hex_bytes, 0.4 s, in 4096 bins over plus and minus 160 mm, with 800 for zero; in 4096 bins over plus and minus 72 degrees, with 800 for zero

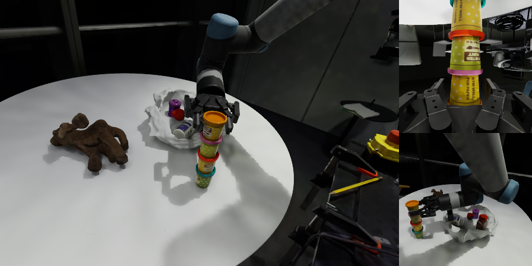R 66 243 392, 3 15 -99, 100 0 3, 59. Camera 420, 8 56 82, 99 -15 0

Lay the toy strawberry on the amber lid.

79A7E35A78028467EF3A9
